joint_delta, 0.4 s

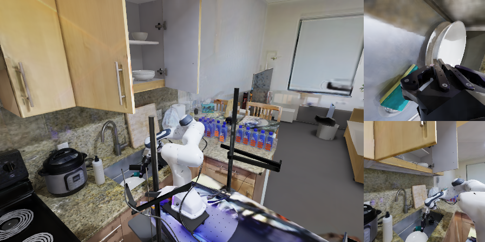R joints 109 -75 -125 -107 -31 121 -23, 491 -19 -87, -26 63 -73, -27 68 68, 6. Camera -667 680 883, 66 -67 -34, -71 -70 0

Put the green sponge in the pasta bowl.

R507501496505501499499517
